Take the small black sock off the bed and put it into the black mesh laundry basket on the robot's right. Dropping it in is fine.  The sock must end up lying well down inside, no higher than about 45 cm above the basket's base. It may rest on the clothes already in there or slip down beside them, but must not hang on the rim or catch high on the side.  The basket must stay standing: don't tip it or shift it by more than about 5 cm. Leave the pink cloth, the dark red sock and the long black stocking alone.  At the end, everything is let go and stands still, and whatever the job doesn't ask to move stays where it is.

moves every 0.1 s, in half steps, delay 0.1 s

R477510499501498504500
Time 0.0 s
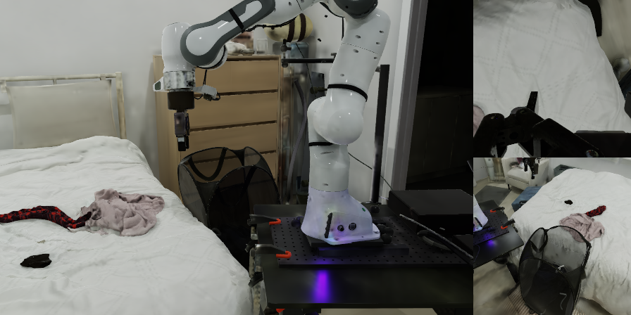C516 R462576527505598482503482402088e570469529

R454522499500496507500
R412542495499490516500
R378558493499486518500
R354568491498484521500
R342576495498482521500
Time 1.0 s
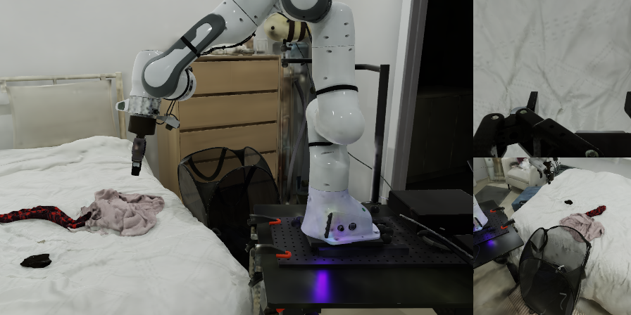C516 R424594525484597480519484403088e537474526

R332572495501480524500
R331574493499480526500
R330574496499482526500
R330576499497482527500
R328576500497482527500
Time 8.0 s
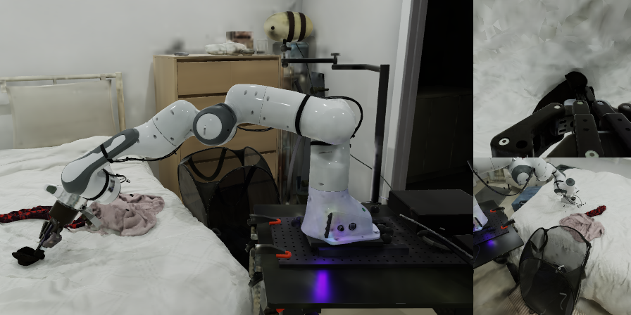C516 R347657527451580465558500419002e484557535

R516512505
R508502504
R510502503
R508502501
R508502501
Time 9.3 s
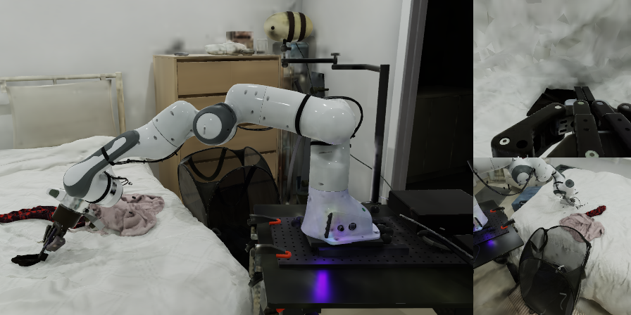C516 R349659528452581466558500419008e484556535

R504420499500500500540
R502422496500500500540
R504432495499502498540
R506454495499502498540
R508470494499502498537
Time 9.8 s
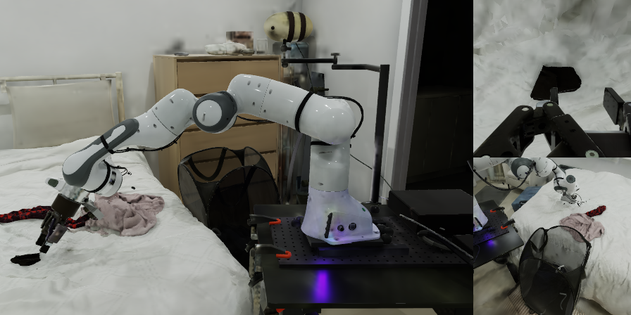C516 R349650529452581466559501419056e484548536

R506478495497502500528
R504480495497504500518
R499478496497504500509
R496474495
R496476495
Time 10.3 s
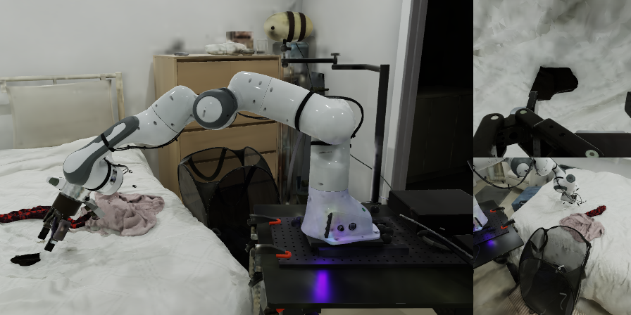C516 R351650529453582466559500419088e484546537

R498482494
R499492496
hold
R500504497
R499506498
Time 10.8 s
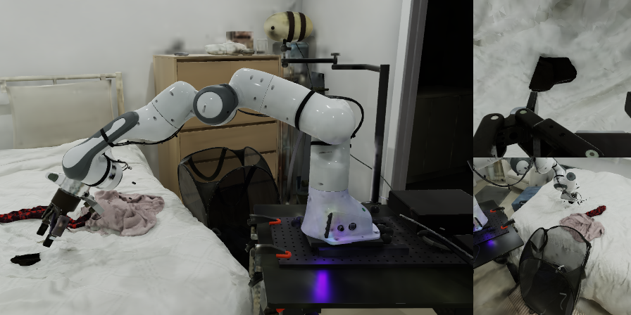C516 R350647528453581466558499418088e484543536

hold
hold
R496500501
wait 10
R487508500498512504500
R477514499496526508500
R469522498494538509500
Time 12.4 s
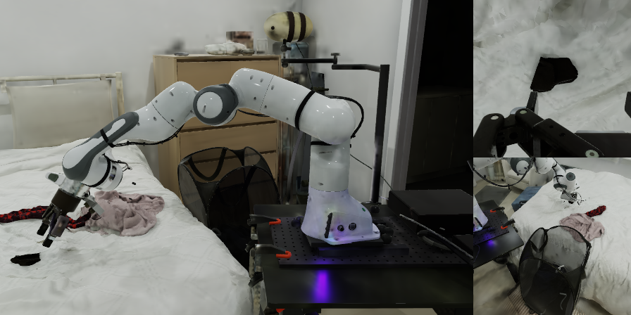C516 R350647529451581467555500417088e484544536

R466528495492544509500
R464530495490546510500
R460528500491546512500
R460528503491546512500
R459528505493546510500
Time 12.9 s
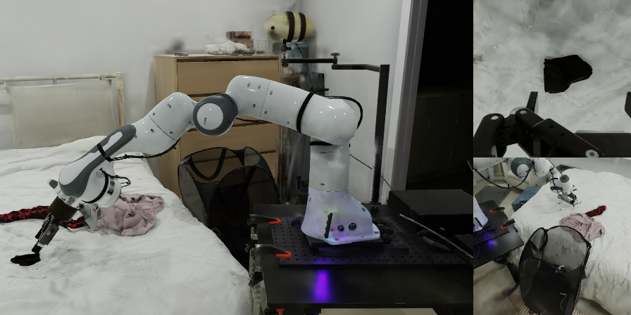C516 R344650528439577479531498405088e484550530

R464532505493546510500
R468534504494544512500
R477528502496530511500
R486530501496518508500
R491528504496508505500
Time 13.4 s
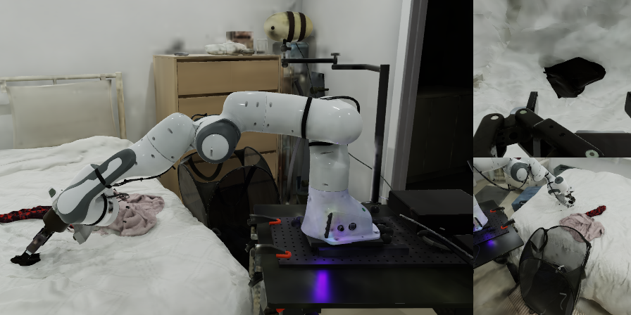C516 R340655527432573493506497400088e484563522

R492526513498504504500
R495522514
R497524510
R499526506
R498522504
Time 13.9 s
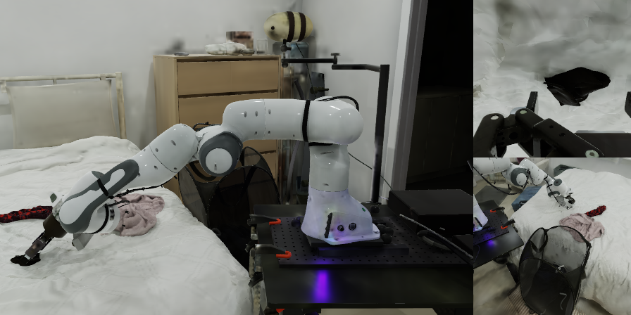C516 R339658528430572495503496400088e486571521

R500522503
R501522502
R501520502
R504516502
R504514502
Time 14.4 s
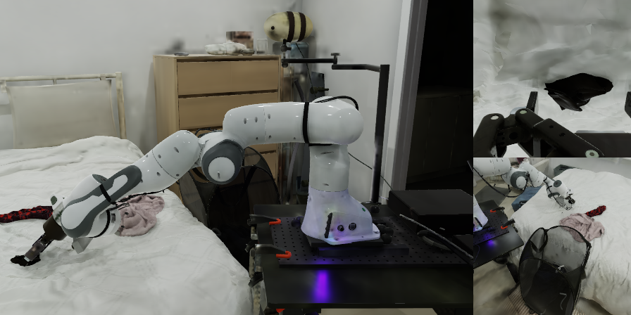C516 R338660528429571495503496400088e487575522

R504514502
R502512503
R504512505
R503510508
R502506506
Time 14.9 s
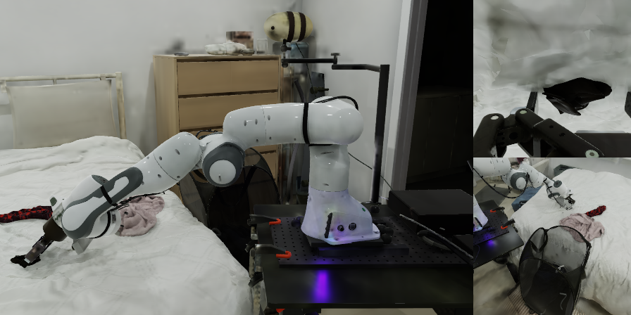C516 R338661528430572494504496400088e488577522

R501502504
hold
hold
hold
hold
R502496499497500500460
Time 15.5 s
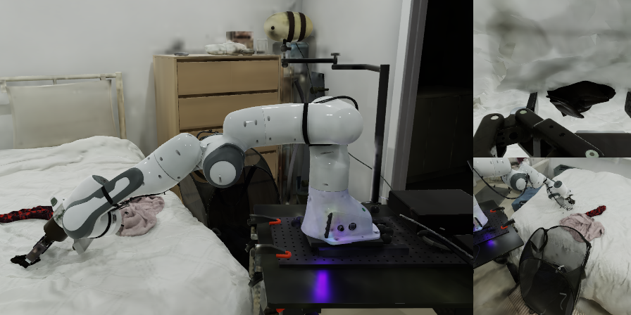C516 R338661529431572494504496400088e488578522

R502494499497500500460
R504494499499500498460
R506498495499500498460
R510500493500500497460
R512504493500500497460
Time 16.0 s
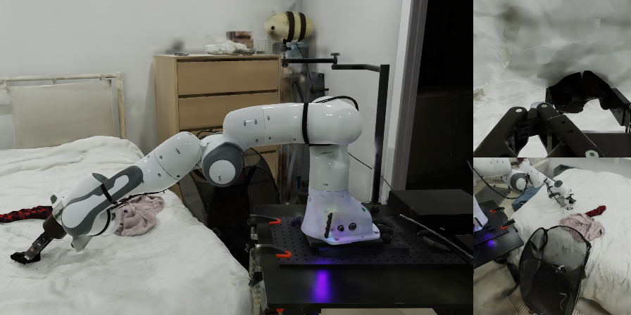C516 R337658529429571494503495400056e488577523

R518516494499500496460
R525532494501498492463
R528536497501498492470
R526534498501498492470
R526534498501498492470
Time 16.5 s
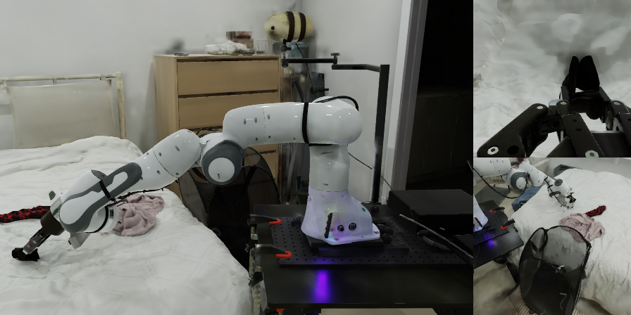C516 R336655529428569494503495400030e487576522

R526534498501498492490
R526534498501498492490
R526534498501498492490
R526534498501498492490
R526534498501498492490
R528534497501498492490
R526534498501498492490
R526526498501498492490
R526518498501498492490
R530498500501498492490
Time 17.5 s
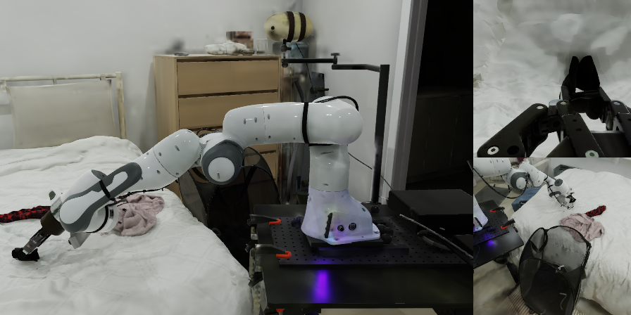C516 R336655529428569494503494400030e487575523

R531476502501498492490
R546440516502498493490
R559408526502498493490
R591390545503500490490
R623388556501502484490
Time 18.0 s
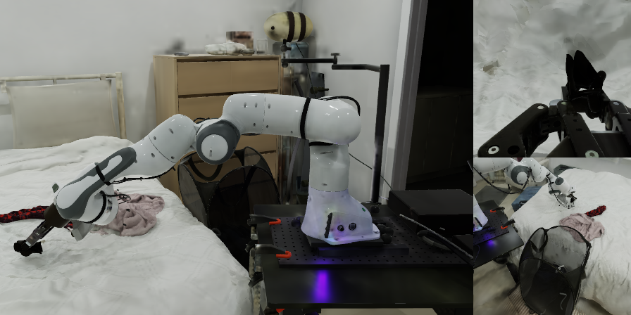C516 R336647534427568495501494400029e485561525

R668420562497508472490
R716474559493512458490
R750512559492518449490
R770524562491522444490
R778520570490526443490
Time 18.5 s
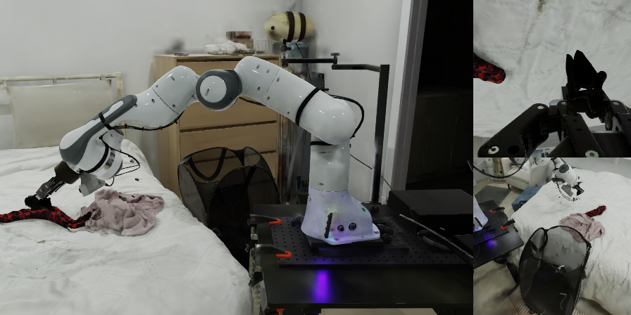C516 R343619551426567499492489401029e487529534

R778512576487528442490
R770498579485530446490
R745468580487532455490
R712432575485532464490
R690412568485532469490
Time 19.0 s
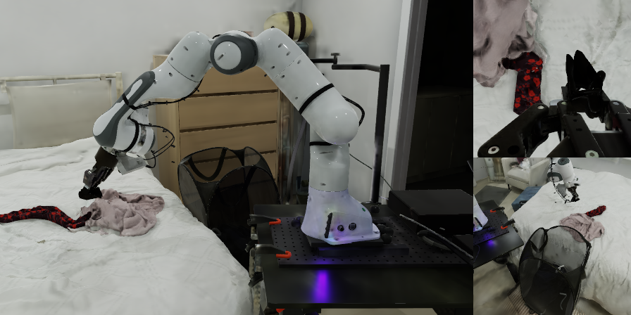C516 R378619570448585505472488405029e498504532

R679408567484532472490
R672410564484530475490
R668418565485530476490
R665426565485530476490
R660434565485530479490
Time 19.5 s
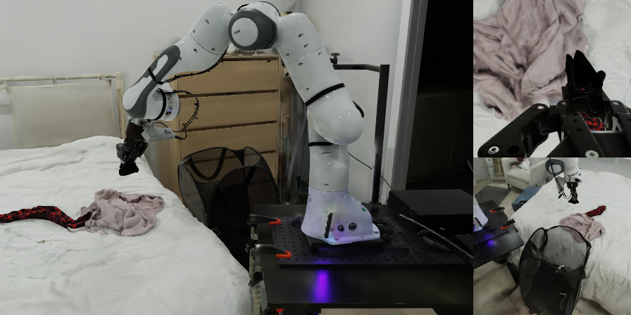C516 R405604590466594508451489414029e513488531

R656442563485530479490
R652450564485528479490
R648458565483528480490
R643466566484528482490
R640474571484528482490
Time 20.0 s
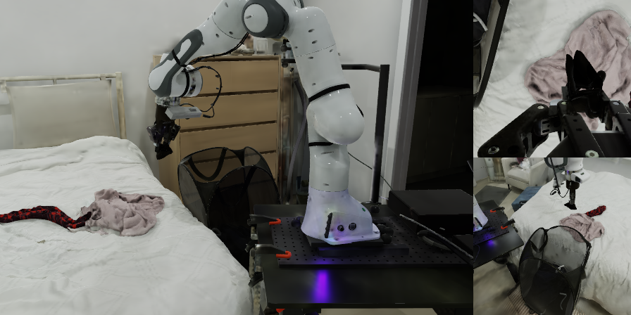C516 R433595610483598506433493426029e524480535

R639482574484528482490
R633488576485528484490
R627492580487528482490
R622494584487526482490
R615510589490518487490
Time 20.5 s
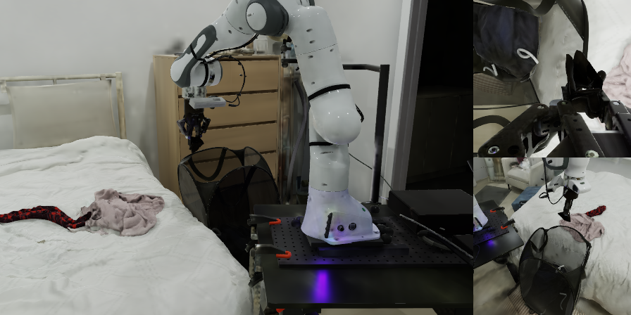C516 R461593628498600500419498442029e529479541

R612528594495508494490
R605558591
R600578588
R574582572500494503490
R550580560502494506490
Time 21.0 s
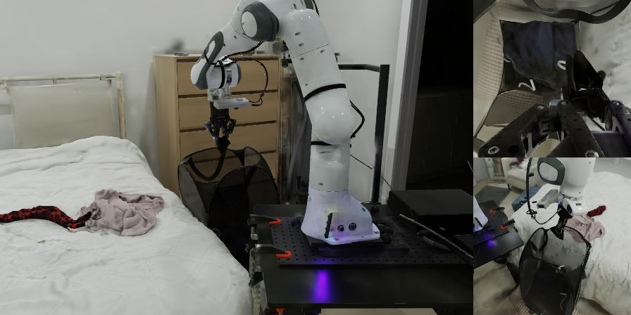C516 R486600645504600496414502449029e527482548

R513556538502492506490
R488532521503492508490
R473512510504492509490
R468500507504492509490
R471498504503494510490
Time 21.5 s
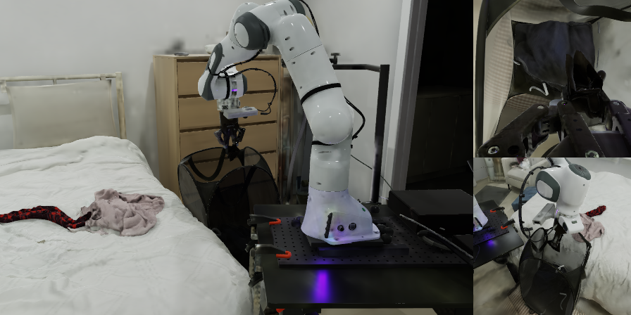C516 R494608651506600495414503449029e523486553

R475498503503494510490
R481500501502496509490
R490500500502496506490
R496500498
hold
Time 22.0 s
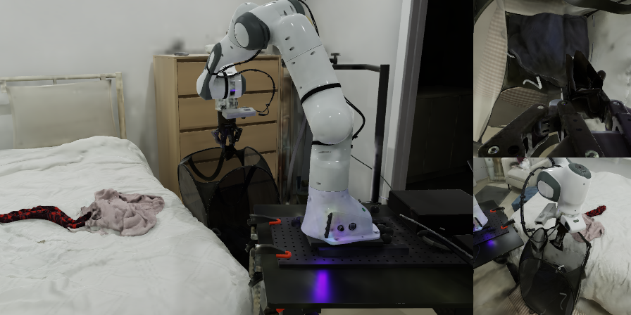C516 R490608652503600497415501447029e523486553

R501500494
R501500494
R501498494
R501498494
R501498494
R501498494
R502498496
R502498496
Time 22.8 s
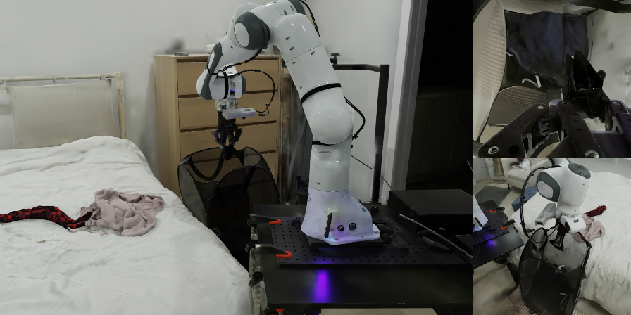C516 R490608652502600497416500446029e523486554

hold
hold
hold
hold
hold
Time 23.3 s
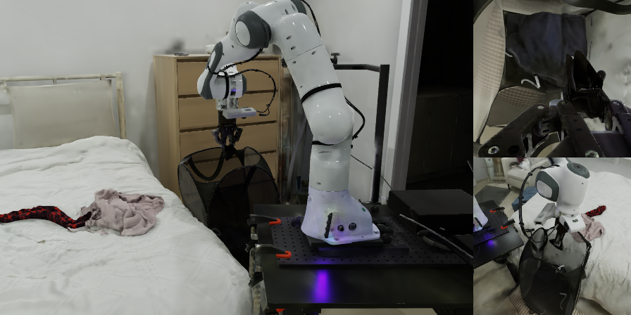C516 R490608651501600497415499447028e524486553

R500500500499500498540
R501500502499500498540
R501498502499500498540
R501494502499500498540
R501478502499500498540
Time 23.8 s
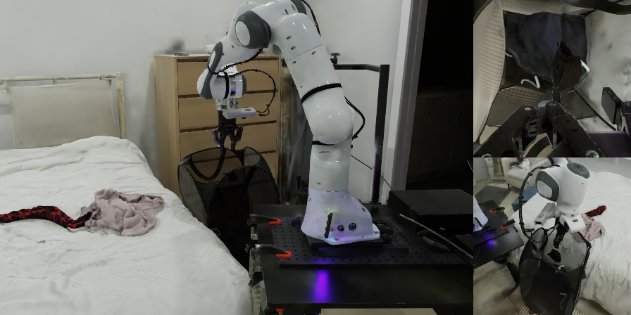C516 R490608651501600497415499447052e524486553

R501460502499500498532
R501428502499500498522
R502398499499502498512
R500388497
R501388494
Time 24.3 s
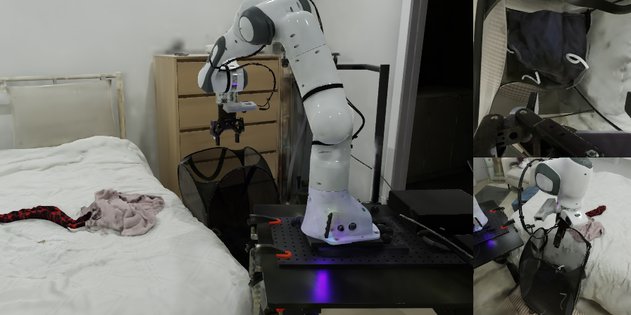C516 R490600652501600498417500445088e527483552

R501422494498504497500
R504454495496504495500
R505482496498506494500
R505494496497506492500
R504498499498506491500
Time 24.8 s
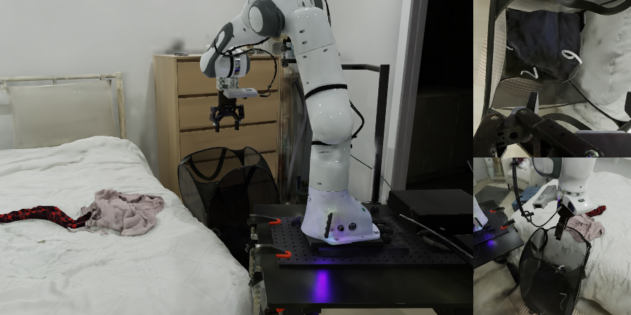C516 R490588651499600498417498445088e533479549

R504498499498504491500
R502496503500504493500
R502498506
R500498507
R500502507
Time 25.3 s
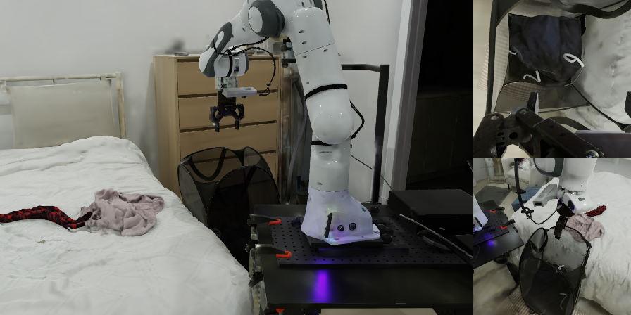C516 R490588651501600497415499447088e533479549

R501502504
hold
hold
hold
hold
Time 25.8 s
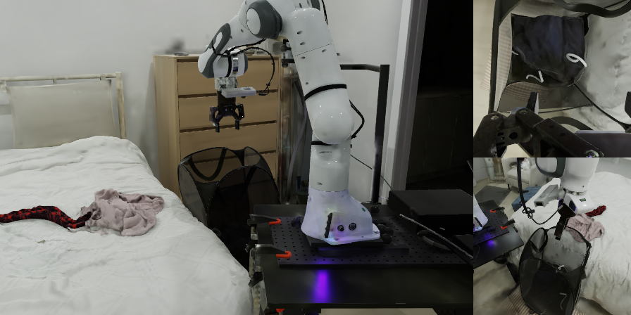C516 R490588651503600497415501447088e532480549

hold
hold
hold
hold
hold
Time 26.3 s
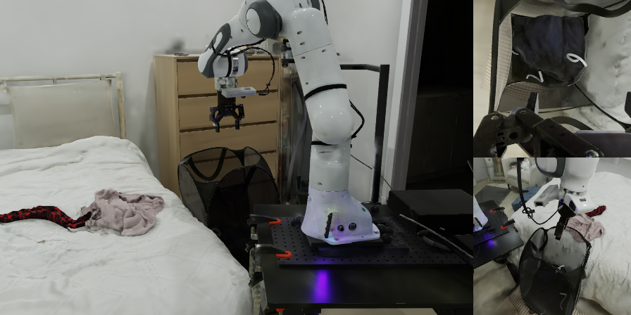C516 R490588652503600497415501447088e532480549

hold
hold
hold
hold
hold
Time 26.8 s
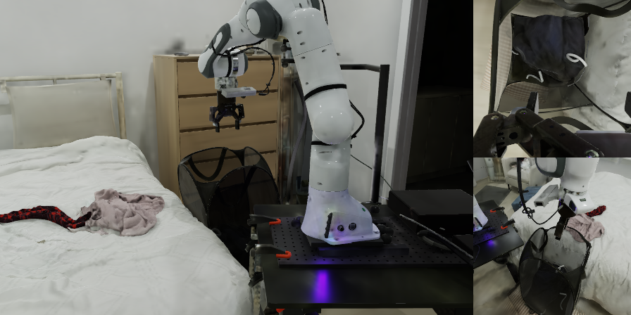C516 R490588652503600497415501447088e532480549

done
